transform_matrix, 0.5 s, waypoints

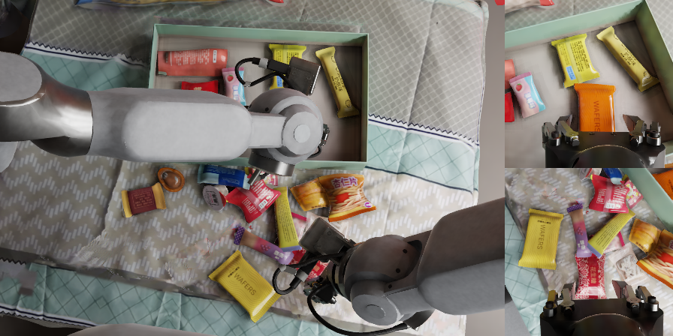R 237 -118 45, 10 18 -98, 89 -46 1, 54. L 464 -45 23, 30 -5 -95, -17 -99 0, 77. Camera 120 -30 1170, 22 3 -97, 14 -99 0
right matrix: 0.448 0.888 0.101 0.237 0.869 -0.460 0.181 -0.118 0.208 0.007 -0.978 0.045; gripper: 0.054
left matrix: 0.939 -0.172 0.299 0.464 -0.164 -0.985 -0.050 -0.045 0.303 -0.003 -0.953 0.023; gripper: 0.077

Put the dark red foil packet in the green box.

right matrix: 0.449 0.889 0.092 0.235 0.870 -0.458 0.181 -0.113 0.203 -0.001 -0.979 0.015; gripper: 0.049
left matrix: 0.939 -0.169 0.300 0.452 -0.162 -0.986 -0.050 -0.043 0.305 -0.002 -0.952 0.064; gripper: 0.078
